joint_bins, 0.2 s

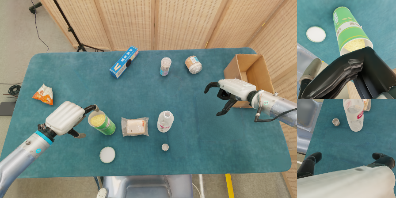R joints 34 -40 44 -91 -19 -15 -32, 434 -248 234, -29 53 -80, 95 27 -17, 91, tips -1 79 136, -7 153 141, -18 81 92, -32 81 77, -46 84 65. L joints -83 -54 58 -122 68 92 -9, 362 213 219, -3 -46 -89, 87 -44 20, 90, tips 9 72 137, 21 153 147, 26 73 91, 37 79 72, 53 79 64. Camera 221 -15 798, 37 2 -93, 1 -100 -1

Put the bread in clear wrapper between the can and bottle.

128 128 128 128 128 128 128 255 128 128 128 128 128 128 128 128 128 128 128 128 128 128 128 152 139 128 136 131 136 101 251 128 128 128 128 128 128 128 128 128 128 128 128 128 128 128
